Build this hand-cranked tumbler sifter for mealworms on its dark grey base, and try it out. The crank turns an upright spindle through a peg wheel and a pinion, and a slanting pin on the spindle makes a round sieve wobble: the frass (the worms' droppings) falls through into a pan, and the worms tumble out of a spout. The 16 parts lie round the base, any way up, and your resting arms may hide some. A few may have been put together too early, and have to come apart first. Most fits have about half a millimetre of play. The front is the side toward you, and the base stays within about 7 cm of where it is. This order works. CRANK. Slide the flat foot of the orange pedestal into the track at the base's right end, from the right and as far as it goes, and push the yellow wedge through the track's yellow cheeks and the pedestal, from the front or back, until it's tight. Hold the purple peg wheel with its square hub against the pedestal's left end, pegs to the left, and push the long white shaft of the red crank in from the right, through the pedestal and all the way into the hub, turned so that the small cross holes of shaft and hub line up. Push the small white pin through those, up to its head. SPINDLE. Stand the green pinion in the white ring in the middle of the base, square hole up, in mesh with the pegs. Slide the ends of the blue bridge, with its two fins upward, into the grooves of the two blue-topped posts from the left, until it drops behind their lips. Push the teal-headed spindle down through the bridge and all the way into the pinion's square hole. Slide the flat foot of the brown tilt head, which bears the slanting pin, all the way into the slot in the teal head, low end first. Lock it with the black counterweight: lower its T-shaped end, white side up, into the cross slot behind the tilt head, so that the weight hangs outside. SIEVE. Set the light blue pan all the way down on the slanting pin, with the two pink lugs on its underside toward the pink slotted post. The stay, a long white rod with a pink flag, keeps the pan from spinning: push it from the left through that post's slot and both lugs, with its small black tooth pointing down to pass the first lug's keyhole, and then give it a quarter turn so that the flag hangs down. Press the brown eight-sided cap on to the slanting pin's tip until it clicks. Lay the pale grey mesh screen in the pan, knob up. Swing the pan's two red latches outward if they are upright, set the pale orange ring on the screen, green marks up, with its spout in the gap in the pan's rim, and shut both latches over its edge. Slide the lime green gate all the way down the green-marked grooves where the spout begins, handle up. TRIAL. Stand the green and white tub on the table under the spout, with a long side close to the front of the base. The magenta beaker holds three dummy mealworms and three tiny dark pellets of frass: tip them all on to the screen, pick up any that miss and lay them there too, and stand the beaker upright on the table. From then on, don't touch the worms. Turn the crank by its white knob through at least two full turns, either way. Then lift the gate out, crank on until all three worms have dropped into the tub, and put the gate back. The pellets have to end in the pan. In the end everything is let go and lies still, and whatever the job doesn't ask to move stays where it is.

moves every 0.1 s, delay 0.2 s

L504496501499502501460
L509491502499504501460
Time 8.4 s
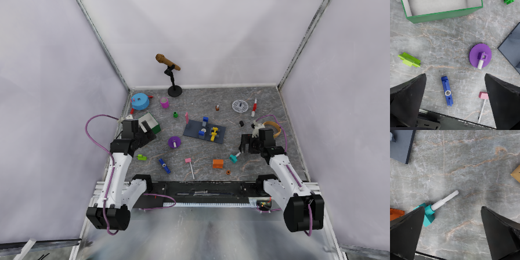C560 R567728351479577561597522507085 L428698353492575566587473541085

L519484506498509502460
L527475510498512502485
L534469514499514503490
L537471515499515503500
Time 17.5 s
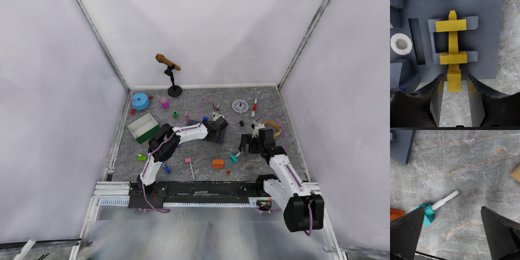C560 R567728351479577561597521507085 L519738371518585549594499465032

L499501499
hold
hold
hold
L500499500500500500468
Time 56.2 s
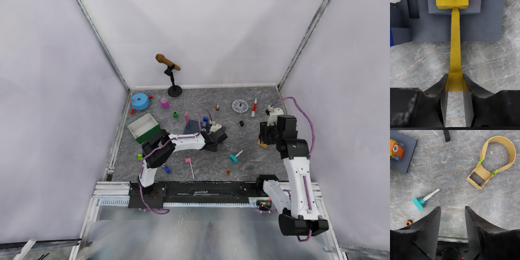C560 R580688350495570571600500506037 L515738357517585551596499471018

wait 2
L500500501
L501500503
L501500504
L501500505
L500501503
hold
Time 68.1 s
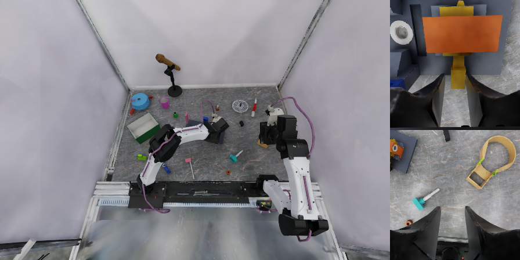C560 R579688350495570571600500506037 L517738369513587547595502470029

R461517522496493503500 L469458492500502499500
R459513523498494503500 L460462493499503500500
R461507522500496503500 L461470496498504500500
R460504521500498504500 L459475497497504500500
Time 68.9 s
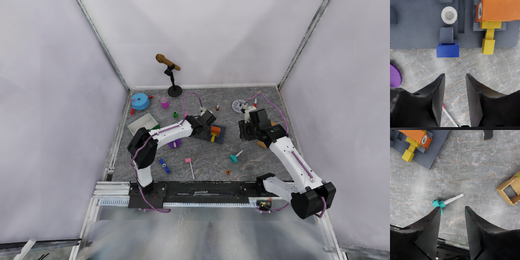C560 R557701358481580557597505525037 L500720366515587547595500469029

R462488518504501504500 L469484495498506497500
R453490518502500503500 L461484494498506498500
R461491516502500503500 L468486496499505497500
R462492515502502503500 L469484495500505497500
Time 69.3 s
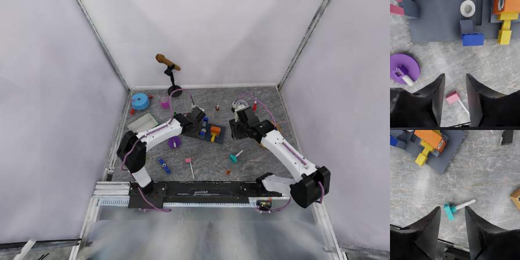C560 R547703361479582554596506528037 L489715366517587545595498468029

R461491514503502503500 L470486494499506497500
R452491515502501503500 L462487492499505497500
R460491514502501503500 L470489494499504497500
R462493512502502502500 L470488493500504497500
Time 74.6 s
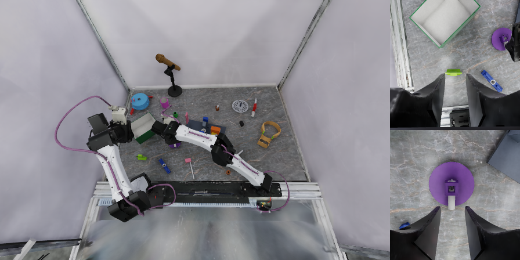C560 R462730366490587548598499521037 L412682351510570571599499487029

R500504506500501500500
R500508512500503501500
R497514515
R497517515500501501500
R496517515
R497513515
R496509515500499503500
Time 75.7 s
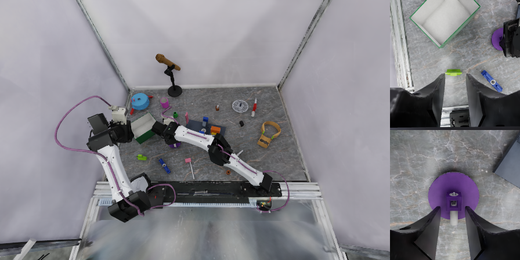C560 R460737369491587549598499520037 L412682351510570571599499487029

R500505503500500500500
R501505503
R501503503
R502503504
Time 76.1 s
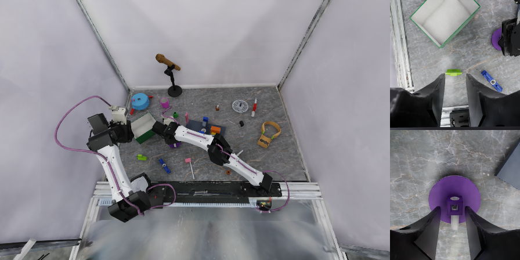C560 R460738370490587549598500520037 L412682351510570571599499487029

R502503504
R502503504
R502503504
R501503503
R501503502
R501503502
R502503502
R502503501
R503503501
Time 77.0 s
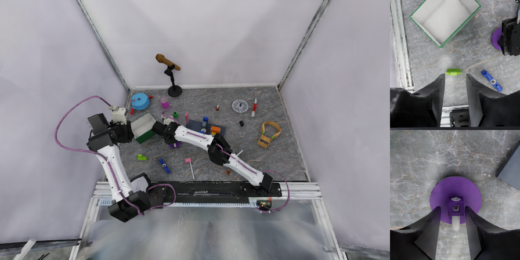C560 R459738370490587549598500520037 L412682351510570570599499487029

R502502500
R501502500
hold
hold
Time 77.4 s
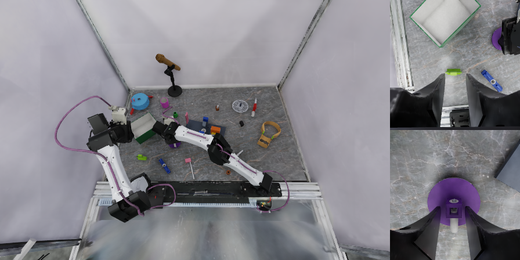C560 R460739371490587549598500520037 L412682351510570570599500487029

R500499500500500500463
R499499500500500500463
R499499500500500500477
R499499499500500500479
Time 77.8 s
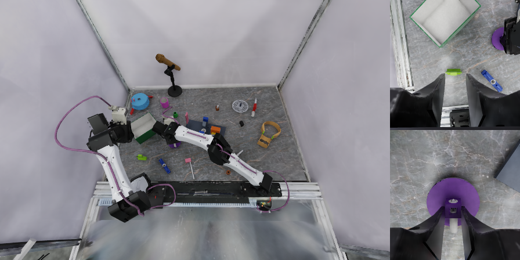C560 R460739371491587549598499520023 L412682351510570570599500487029

R499499499500500500479
R500499500500500500479
hold
hold
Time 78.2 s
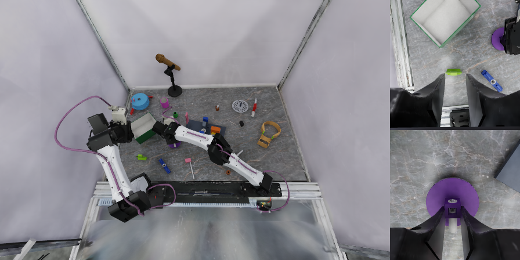C560 R460739371491587549598499520022 L412682351510570570599500487029

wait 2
R502497498499500500490
R503494497498499499490
R501481498498498502490
R499468499498497504490
R496460502498494510490
R494453504498491514490
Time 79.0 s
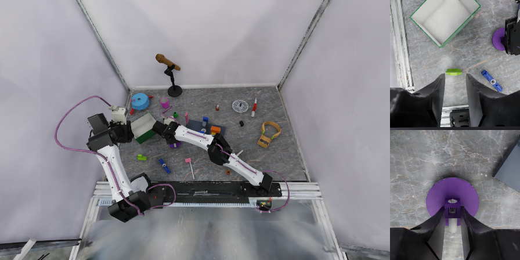C560 R461738370491587548598498521022 L412682351510570570599500487029

R496446507498488519490
R494431511500486525490
R489433511503488525490
R489428513506487527490
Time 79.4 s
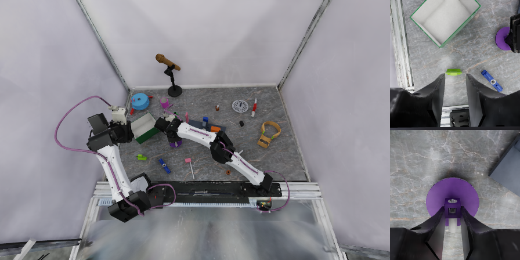C560 R463735371485590542596503526022 L412682351509570570599500487029

R491432512507485528490
R494446507505486523490
R498442510507486524490 L503499505
R500436514510485526490 L505498511499501499500
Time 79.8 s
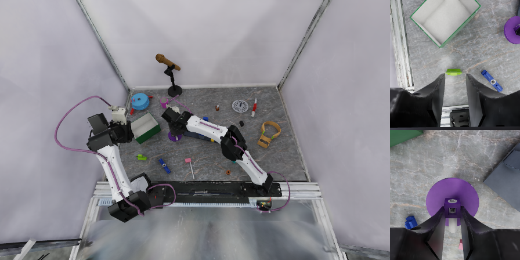C560 R464723375466585540592520535022 L412682351509570570599500487029

R501442509510486523490 L506498512
R505436510513486525490 L512495518500503498500
R505431512516485527490 L518493521500504497500
R505440507515486524490 L517491520501504497500
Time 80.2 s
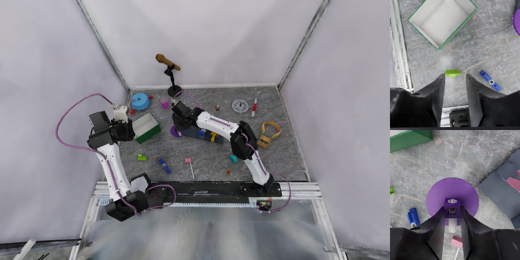C560 R468716379452578539585530543022 L414681353511571569599499485029

R506439509517486523490 L522488524502504496500
R506439509519486523490 L525488526501504495500
R508443506518486521490 L529487528501505494500
R511443505519486520490 L532485529501505494500
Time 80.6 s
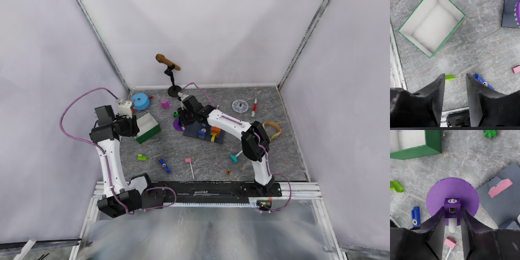C560 R473707384438567541576538553022 L420679357518571568597496478029

R512441506521487520490 L532485528501503494500
R513442504522486520490 L536484528501504494500
R509448504520489517490 L525488522501502495500
R510447507522491517490 L525489521501501495500
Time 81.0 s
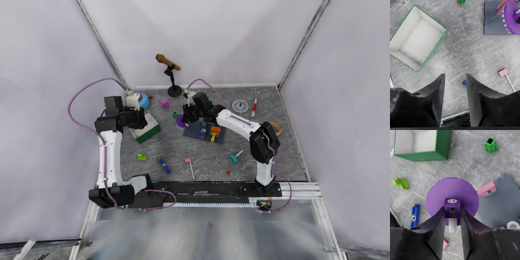C560 R477701386427556540566541563022 L431674365528570565595491469029

R512448506523491516490 L527489521500500495500
R515449502524489516490 L535485525500502494500
R510453498520490514490 L528489521501502495500
R510451498522489514490 L527490520500500495500
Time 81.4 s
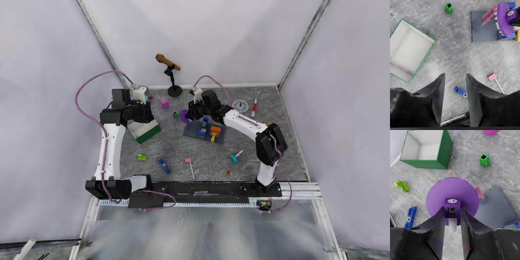C560 R482695390422545543560538571022 L440671370534569564593487465029

R510452497523489514490 L529490519499500495500
R514454495525488514490 L539486522500501494500
R518454497526489513490 L543488522498502493500
R518452496528488513490 L543492520496500493500
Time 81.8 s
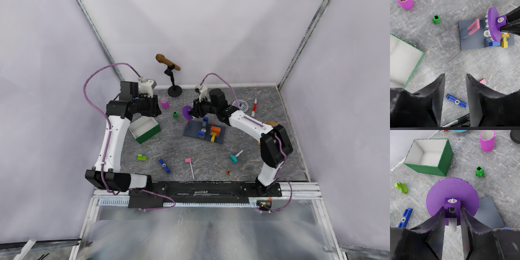C560 R486690393417534544554532578022 L450666375539567562591483461029

R516451495529488512490 L541491520496500494500
R515453493530488511490 L541491519496499494500
R514455492530488510490 L541493517496499494500
R514457491530488509490 L541494516496498494500
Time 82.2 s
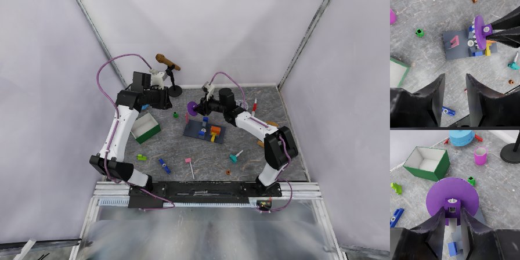C560 R493684396413522544548523585022 L463662381546566559588477458029

R514461492529488508490 L542496516496498494500
R515464492529489508490 L543497516495498494500
R513467491528490507490 L540498515495498494500
R511470490527490506490 L536500514495497495500
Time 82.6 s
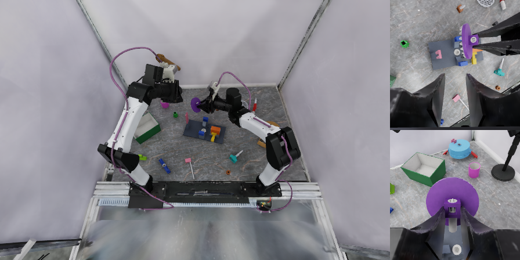C560 R497679398410510541542509590022 L476659386551564558585471457029

R509472490525491505490 L530502511496497496500
R507475490522491504490 L525502509496497497500
R506480489518493503490 L518503506497497498500
R505485490515493502490 L516503506497498498500
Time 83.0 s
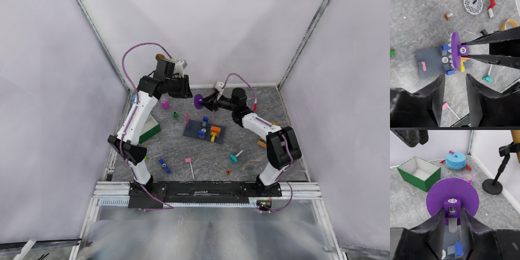C560 R501675400407501538538494592022 L488657390554563556584465458029

R504489490513494502490 L514505505497498498500
R504490491512495502490 L514504505498498498500
R503492491510495502490 L511506504
R501489492509496502490 L506501501499500499500
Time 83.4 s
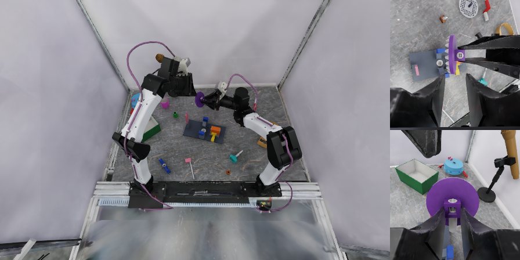C560 R502671400406496535535485593022 L492657392555562556583463459029

R500485493509496502490 L502496500501501499500
R500486493508497502490 L501496501
R500487493508497502490 L502499501
R501487494508497502490 L502501501
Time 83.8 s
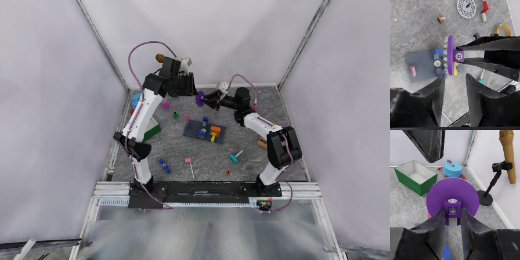C560 R502670400406494534534482592022 L493656392555562556583462460029

R501487494508497502490 L502502501
R501487493507497502490 L502502501
R501488494507497502490 L502503501
R500489494506497502490 L502503501
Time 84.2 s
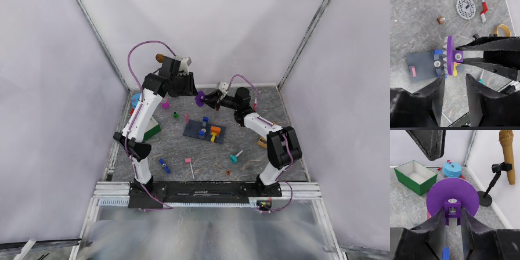C560 R502669400406494533534481592022 L493655392556562556583462460029

R500492495505498501490 L502503501
R500495496 L502503501
R501498497 L502502501
R501499498 L502503501
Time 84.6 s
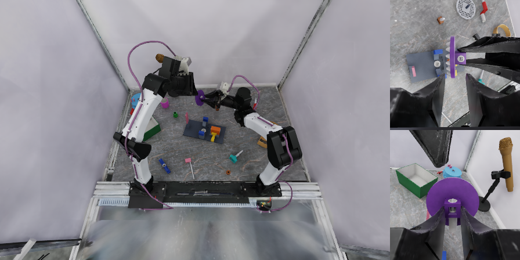C560 R502667398405491530531477592022 L493655392556562556583462459029

R501500498 L501502501
hold
hold
hold
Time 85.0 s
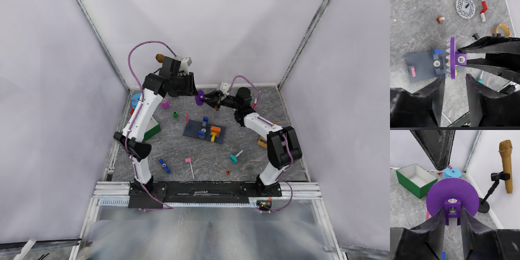C560 R502666398405490529531476592022 L493656392556562555583461459029

R501498499
hold
hold
R500502501
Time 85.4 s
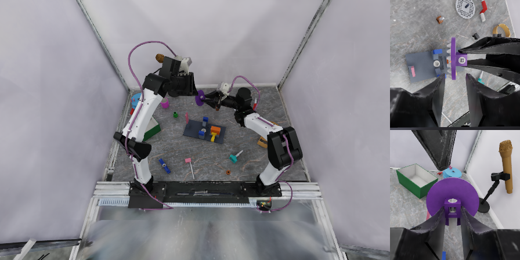C560 R502666398405490529531475592022 L493656392556562555583461459029

R500503501
R500503501
R500502501
R500502501
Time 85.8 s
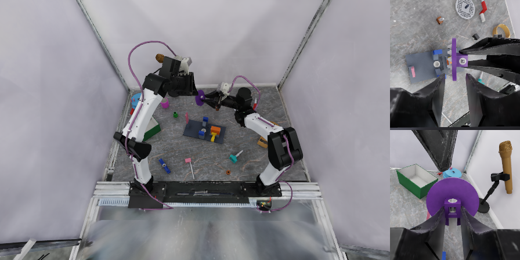C560 R502666398405490529531475592022 L493656392556561555583461459029

hold
hold
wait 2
L499503503500500499517
L499506505500500498517
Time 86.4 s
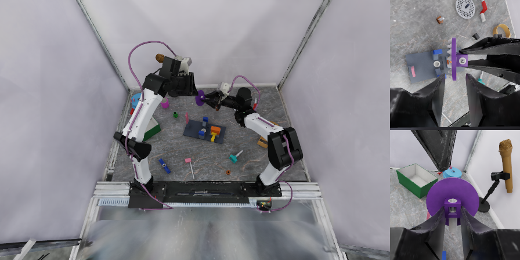C560 R502666398405490530531476592022 L493656392556562555583461459029

L503512507500501498512
L506510508
L507503509503500498500
L507499508503500498500
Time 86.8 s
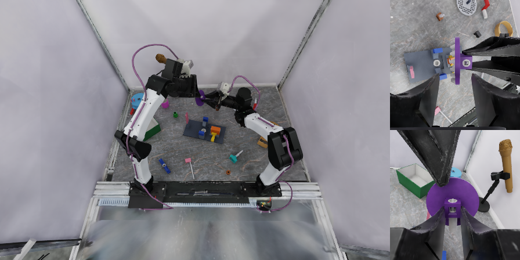C560 R502666398405490530531476592022 L495661393556564553583461459046

L506496506503500498500
L505500507
L504503507501499500500
L504504507
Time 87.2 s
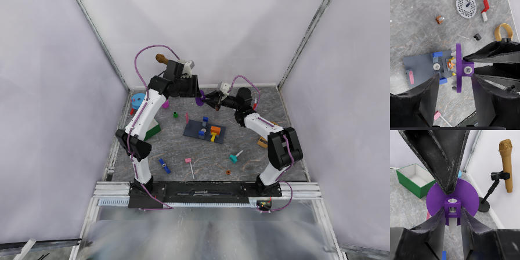C560 R502666398405490530531476592022 L496663395557562554582460459046

L502499504
L501492501502498500500
L500490500
L500490500
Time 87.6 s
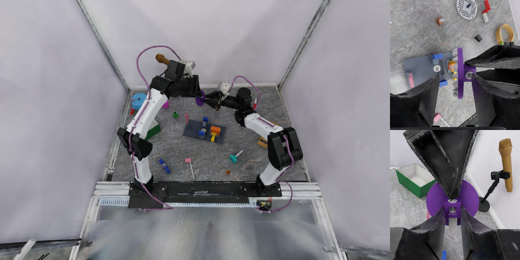C560 R502666398405491530532476592022 L497664397557562554582460459046

L500490500
L500490500
L500490500
L500490500
L500491500
L500494499
L499498499
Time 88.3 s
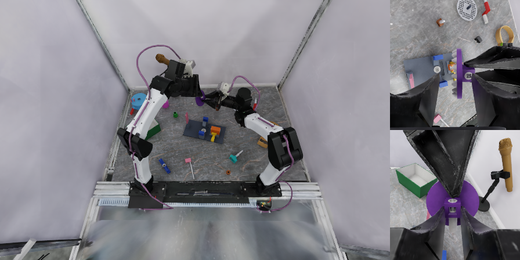C560 R502666398405491530532476592022 L497663397557561555582461458046

L499501499
hold
hold
L500500499499500499460
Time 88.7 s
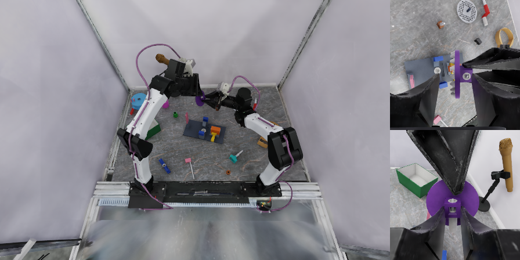C560 R502666398405491530531476592022 L497662397556561556583462459046

L500500499500500499460
L500500500500501499466
L500500499500501499486
L501500499500501499486
